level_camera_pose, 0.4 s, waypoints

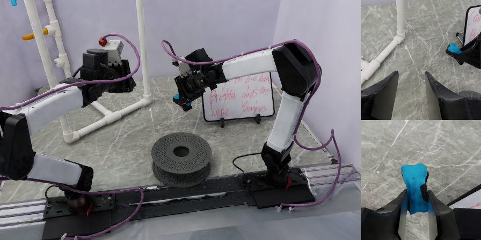R 14 618 946, -49 64 59, 74 -5 67, 29. L -178 505 875, 29 27 92, 95 -15 -26, 41. Camera 752, 0 60 80, 100 0 0
R504654487451564559574495567029 L455626469529527592595485474041

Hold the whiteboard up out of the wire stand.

R536624490454527585585487551000 L485637484572533561570466437040
